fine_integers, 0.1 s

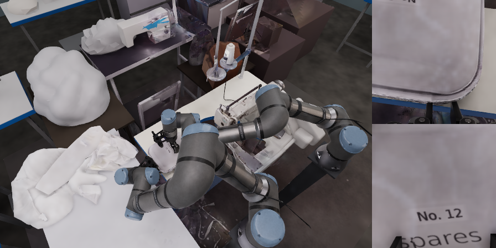R 627 307 65, 0 1 -100, 100 -9 0, 88. L 557 457 37, 7 -58 -81, -99 -12 0, 22. Camera 66 626 1201, 46 -35 -81, -62 -79 -1
62661,30681,6477,-23159,-21155,-52,8760,55686,45665,3734,19896,-17646,6365,2162

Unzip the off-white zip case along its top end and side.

62545,30533,6169,-23168,-21169,52,8746,54106,45263,3734,21600,-16022,6910,2124
